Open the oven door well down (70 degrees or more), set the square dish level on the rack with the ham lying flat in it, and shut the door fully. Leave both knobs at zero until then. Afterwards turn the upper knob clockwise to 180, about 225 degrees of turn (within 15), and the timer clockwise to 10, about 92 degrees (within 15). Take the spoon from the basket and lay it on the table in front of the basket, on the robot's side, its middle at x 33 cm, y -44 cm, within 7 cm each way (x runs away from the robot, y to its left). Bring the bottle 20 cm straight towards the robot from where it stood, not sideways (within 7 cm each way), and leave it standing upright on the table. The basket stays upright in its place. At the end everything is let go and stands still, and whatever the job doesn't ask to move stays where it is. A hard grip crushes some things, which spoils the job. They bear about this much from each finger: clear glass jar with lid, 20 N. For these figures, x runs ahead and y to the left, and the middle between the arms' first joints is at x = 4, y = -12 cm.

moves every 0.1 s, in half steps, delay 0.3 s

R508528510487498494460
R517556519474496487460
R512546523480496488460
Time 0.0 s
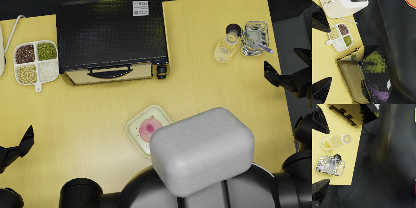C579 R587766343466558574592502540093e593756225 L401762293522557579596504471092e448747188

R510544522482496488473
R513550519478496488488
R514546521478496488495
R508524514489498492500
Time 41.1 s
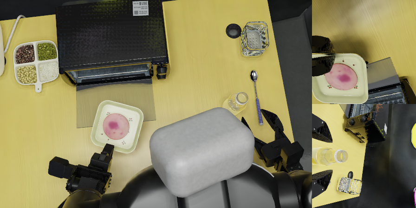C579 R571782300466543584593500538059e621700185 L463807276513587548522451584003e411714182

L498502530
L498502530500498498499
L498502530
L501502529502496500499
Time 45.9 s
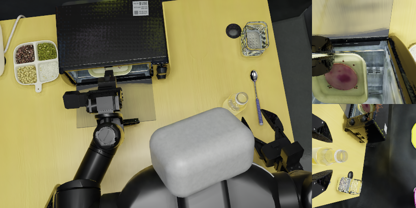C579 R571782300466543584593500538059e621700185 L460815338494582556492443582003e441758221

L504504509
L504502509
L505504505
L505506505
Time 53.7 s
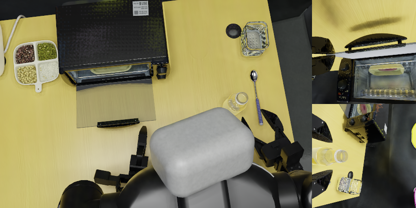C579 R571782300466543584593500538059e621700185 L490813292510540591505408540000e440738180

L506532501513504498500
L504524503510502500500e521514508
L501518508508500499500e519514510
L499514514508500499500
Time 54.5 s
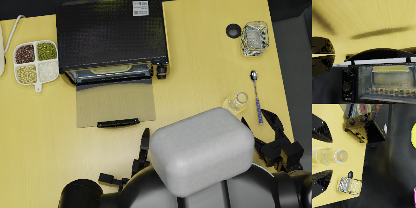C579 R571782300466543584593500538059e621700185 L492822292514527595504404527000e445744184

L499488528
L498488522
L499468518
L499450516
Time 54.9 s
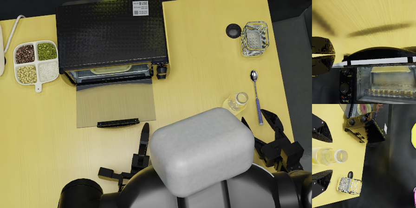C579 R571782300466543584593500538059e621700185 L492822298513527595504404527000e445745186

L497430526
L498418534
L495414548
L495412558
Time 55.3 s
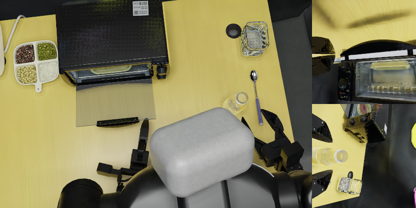C579 R571782300466543584593500538059e621700185 L491816300513528595504404528000e443744186

L493418572506500499500
L491422582506500499500
L492446566
L494462546506498499500
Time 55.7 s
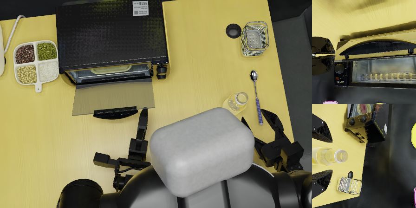C579 R571782300466543584593500538059e621700185 L491802309514529595504404528000e440743186

L496478534
L496478534
L495478536
L496480534
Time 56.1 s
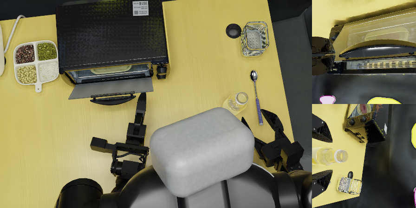C579 R571782300466543584593500538059e621700185 L490794319513527595504404527000e439746191

L494480531
L495484529
L496486530
L497488528
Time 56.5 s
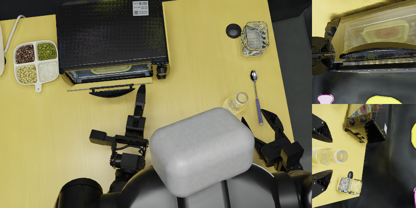C579 R571782300466543584593500538059e621700185 L489792324513527595504404527000e439748194

L498490524
L496492522
L496492520
L497492518
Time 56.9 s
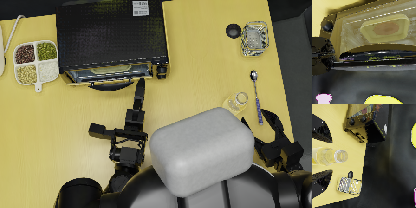C579 R571782300466543584593500538059e621700185 L489790329513526596504404526000e439749197

L499494516
L499494516
L499494514
L498494512
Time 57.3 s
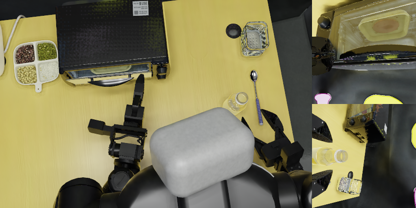C579 R571782300466543584593500538059e621700185 L488789332513526596504403526000e439750198

L498496510
L498496510
L498498510
L498498512
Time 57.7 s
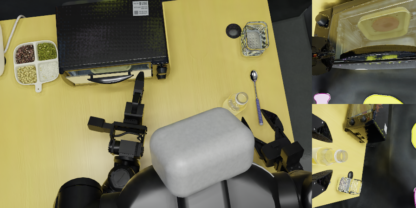C579 R571782300466543584593500538059e621700185 L488789333513526596504403526000e439751200

L498498512
L498498512
L498498512
L498498512
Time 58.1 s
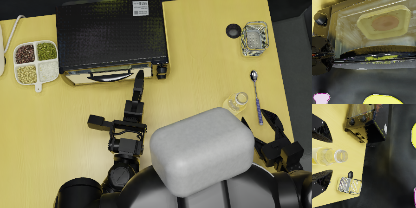C579 R571782300466543584593500538059e621700185 L488788335513526596504403526000e439752201

L498498510
L498498510
L498498510
L499498508
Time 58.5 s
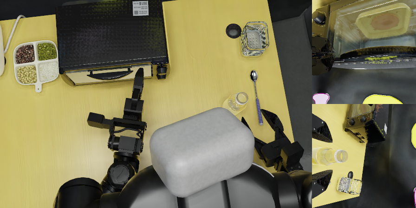C579 R571782300466543584593500538059e621700185 L488788336513526596504403526000e440752202

L499498504
L499498504
L499498504
L499498504
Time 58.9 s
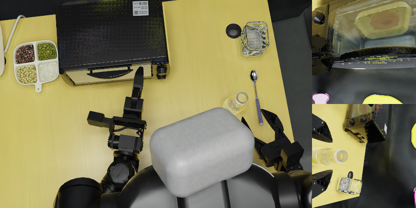C579 R571782300466543584593500538059e621700185 L488788337513526596504403526000e440752201

L499498504
L499498504
L499498504
L501498492502496490520
L504498480506494479520
L504502476504494478518
L506506481503494482534
L508506487504492480529
L518514489505492474522
L522518492505490472508
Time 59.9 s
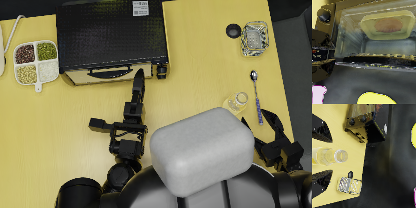C579 R571782300466543584593500538059e621700185 L488788334512520597490403522025e442752199

L517516495504492480500
L521514498504494480500
L525516498506492477500
L523516498504492478500
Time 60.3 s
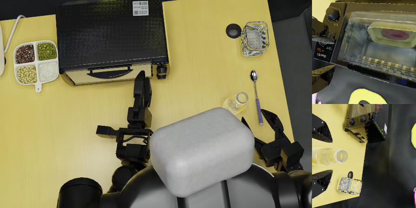C579 R571782300466543584593500538059e621700185 L491790332509515598472405517047e448752197

L525516498504494478500e509510518
L526514501506492477500e506512523
L526514501506494481500
L529514499504496478500
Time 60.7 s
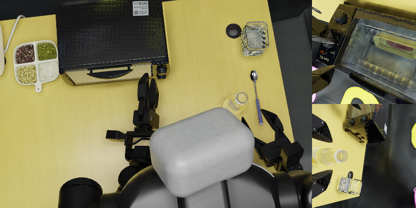C579 R571782300466543584593500538059e621700185 L495793332505510599456411512047e453754198

L525514498504494478500
L520514500506492479500
L514508503505496487500e493510525
L514510503502496488500e487510528
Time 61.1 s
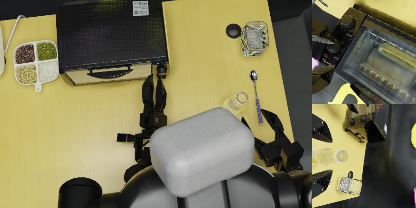C579 R571782300466543584593500538059e621700185 L499796331502507600445417507047e455755201

L518506501505498487500
L525508498505498485500
L516508501503496486500
L514506501502496488500e498508524
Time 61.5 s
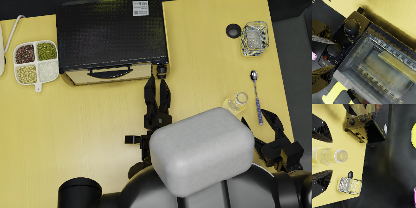C579 R571782300466543584593500538059e621700185 L501798331499504600436423502047e456757204

L509502506502498488500e485508528
L508500512502502488500
L504496513502500488500
L500498510500500488500
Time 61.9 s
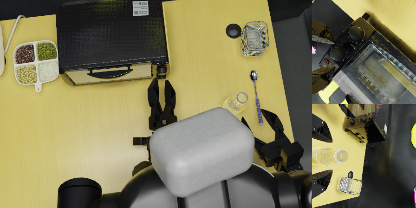C579 R571782300466543584593500538059e621700185 L504799331496502600429430499047e458758207

L498498512500500490500e484504519
L496498511502500490500e479504525
L502494511504500489500
L504498509502500488500
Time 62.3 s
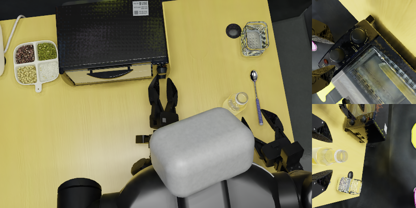C579 R571782300466543584593500538059e621700185 L504800333496503600422437499047e456758210

L502500509500500488500
L498498510500500488500e487502518
L498498510501500486500e484502519
L502496509503502484500
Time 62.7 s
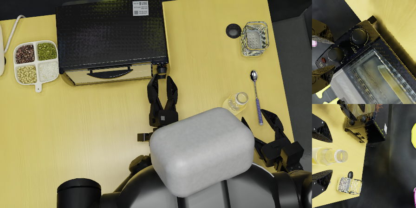C579 R571782300466543584593500538059e621700185 L504799334496502600418443498047e454759213

L502498509501500482500
L499502506500500488500
L499498508501500482500
L499500508501498474500
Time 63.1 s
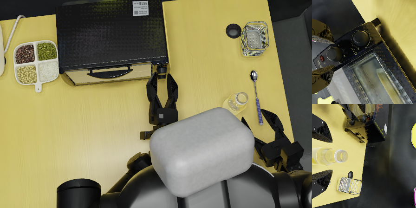C579 R571782300466543584593500538059e621700185 L504799336497502600411453498047e452759215

L499498506501498482500
hold
hold
hold
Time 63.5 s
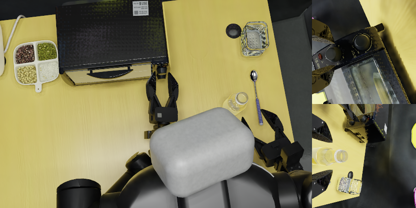C579 R571782300466543584593500538059e621700185 L504799337496502600406466497047e453759216

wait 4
L500500500500500500460
L500500500500500500460
L500500500500500500462
L500500500500500500468
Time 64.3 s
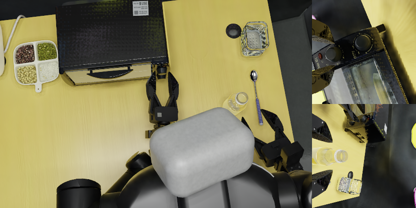C579 R571782300466543584593500538059e621700185 L504799337496502600406466497043e453760216

L500500500500500500468
L500500500500500500468
L500500500499500528490
L500500500498502555490
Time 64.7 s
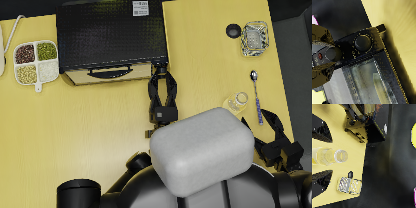C579 R571782300466543584593500538059e621700185 L504799337496502600406466497034e453760216

L500500500497502562490
L500500500496502564490
L500500500498500565490
L500500500498502565490
L500502500498502567490
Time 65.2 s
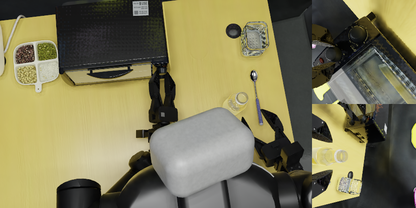C579 R571782300466543584593500538059e621700185 L504799337496502600425434498034e452759216

L500500500498500567490
L502500500498500567490
L502500502496502564490
L502502502498502565490
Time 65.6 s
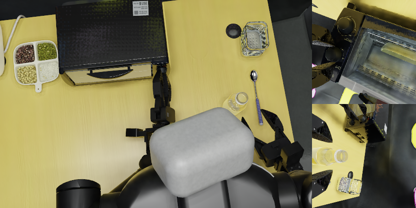C579 R571782300466543584593500538059e621700185 L504799337497501600470405500033e453760220

L502502502498502567490
L502502502499502561490
L502502502498502553490
L502502502499502547490
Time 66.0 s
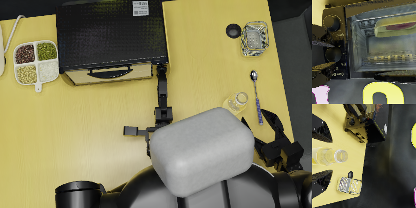C579 R571782300466543584593500538059e621700185 L504799337496502600511401502033e455761226

L502502502498502542490
L502502502499502538490
L502502502499502536490e502500500
L502504502499502536490e499500492
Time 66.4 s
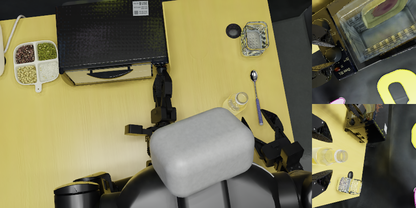C579 R571782300466543584593500538059e621700185 L504799337496502600549413504033e456761234

L499504504500502535490
L499504504499502536490
L499504504499502540490
L499504504497502550490
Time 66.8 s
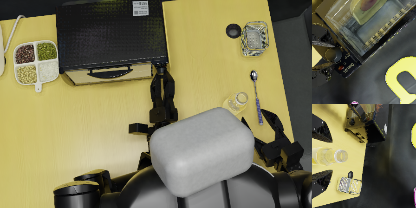C579 R571782300466543584593500538059e621700185 L504799337496501600569427504033e456761236

L499502504498502557490
L499502504497502558490
L499504504497502558490
L499504504497502558490e461490503
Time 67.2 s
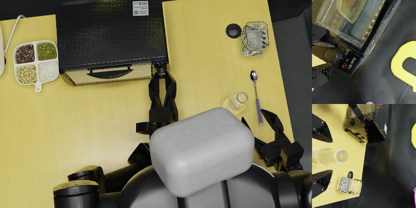C579 R571782300466543584593500538059e621700185 L504799337496501600587450504033e452760238

L499504504498502557490e465490504
L497504504496502554490
L499504504496502554490
L499504504496502554490
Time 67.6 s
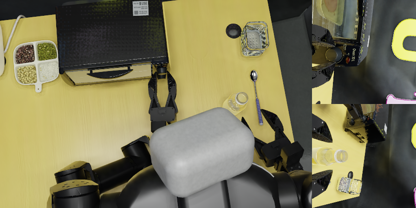C579 R571782300466543584593500538059e621700185 L504799337496501600599489504033e444758240

L497504504496502554490
L497504504496502554490
L497504504498502553490e494498497
L497504504498502553490e501502494
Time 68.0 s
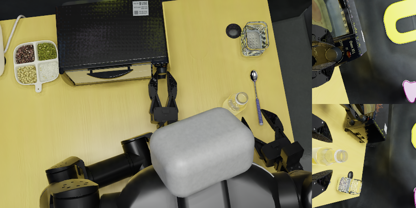C579 R571782300466543584593500538059e621700185 L504799337496501600596527503033e439757242

L497504504497500550490
L497504504496500552490
L497504504496500554490
L497502504496500554490
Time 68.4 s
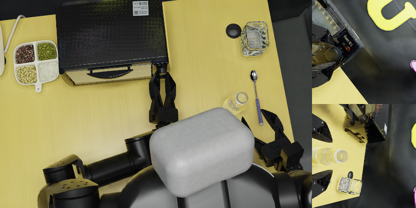C579 R571782300466543584593500538059e621700185 L504799337497501600577564502033e438756243

L497502504498502557490
L497502504498502534490e510504502
L497502504498500510490e505504493
L495502503
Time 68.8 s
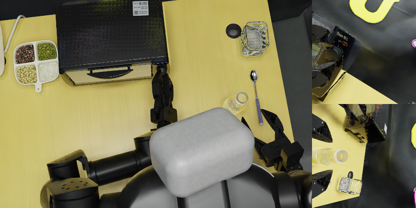C579 R571782300466543584593500538059e621700185 L504799337496502600551586500033e440756245

L495502503
L495502503
L495502503
L495502503
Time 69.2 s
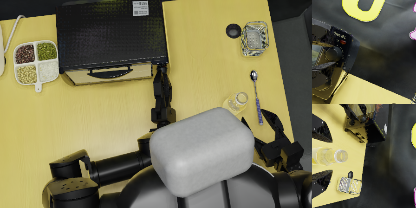C579 R571782300466543584593500538059e621700185 L504799337497502600542591500033e441757245

L495502503
L495502503500500500516
L495502503500500500516
L495502503500500500514
L500502502500500500506
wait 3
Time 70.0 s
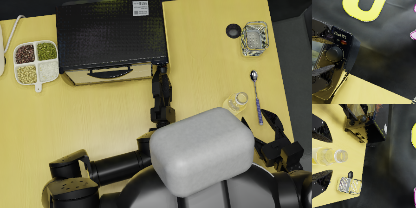C579 R571782300466543584593500538059e621700185 L504799337497502600542591500047e441756245

hold
L502500488497498485500
L502502476494496468500
L499506473491496462500
L496510479490496464500
L496512487492496464500
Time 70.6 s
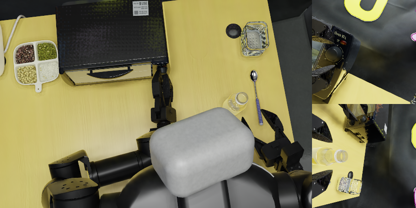C579 R571782300466543584593500538059e621700185 L505799336496503600549587499047e440757244

L498518489493496462500
L495520493490496464500
L493522495490496464500
L493518497490494464500e497502473
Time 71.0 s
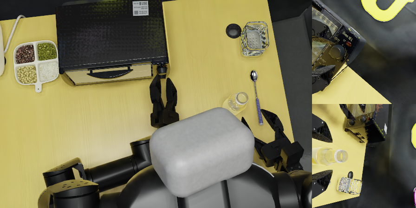C579 R571782300466543584593500538059e621700185 L505801333496510599574568496047e438756239

L493522497490494464500e499502471
L495522495491494462500
L494522497492496464500
L495522495492496464500
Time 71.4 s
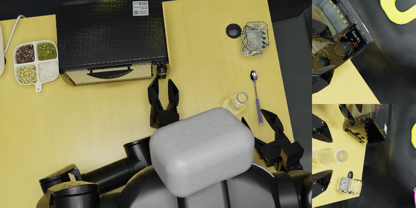C579 R571782300466543584593500538059e621700185 L505803332497517599588548494047e436756235

L493522495490496464500
L493522495490496464500
L493520497490496464500
L495522495490496466500
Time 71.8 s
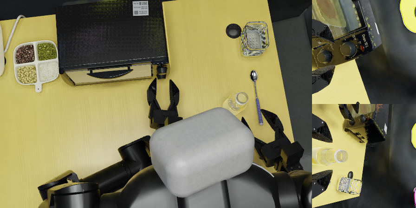C579 R571782300466543584593500538059e621700185 L505807332500523597597522495047e436757232

L495520495492494464500
L495522495490494464500
L497522495490496464500
L497518495492496464500
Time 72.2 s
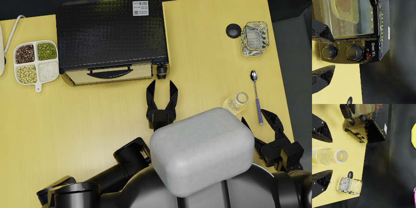C579 R571782300466543584593500538059e621700185 L505810332505528596600491497047e437757228

L497520495490496464500
L499522494490496464500
L497518495492494464500
L497520495490494464500
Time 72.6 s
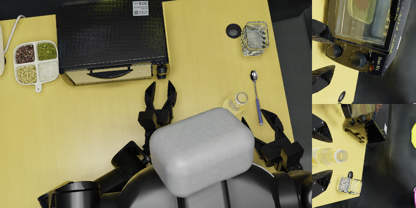C579 R571782300466543584593500538059e621700185 L505813332511531594595468500047e438757226

L499518496490496464500
L498512498496498479500
L498506502499498482500
L497504506500498478500
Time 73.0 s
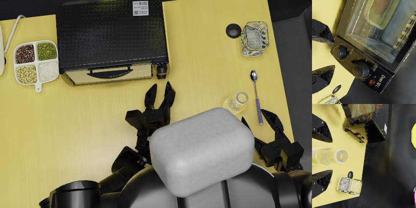C579 R571782300466543584593500538059e621700185 L505817331517533593582444505047e439757223

L495504507498496477500
L497504504499498486500
L500502502501498486500
L497504504499498482500
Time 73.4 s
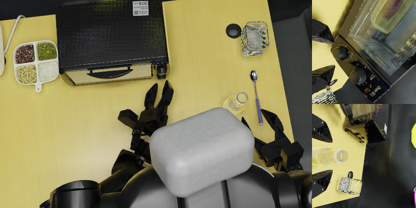C579 R571782300466543584593500538059e621700185 L505817333521531593571430507047e440757222

L497506504500498480500
L497504504499498482500
L497506504499498482500
L499504504500498478500
